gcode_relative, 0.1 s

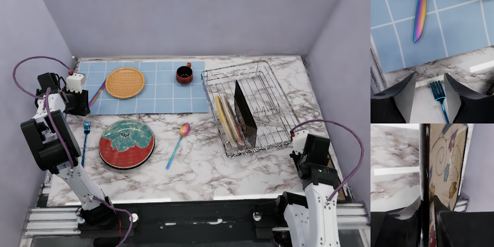R 143 -402 101, 50 -38 -78, 9 -87 48, 13. L 423 448 72, 60 -16 -78, -22 -97 3, 42. Camera -166 43 953, 50 -1 -86, -1 -100 1

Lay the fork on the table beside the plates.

T1 G91 G1 X-0.5 Y2.9 Z-6.5 A0.2 B0.0 C-0.3 S9.6
T2 G91 G1 X14.4 Y0.3 Z-2.4 A0.1 B-0.1 C-1.1 S43.1
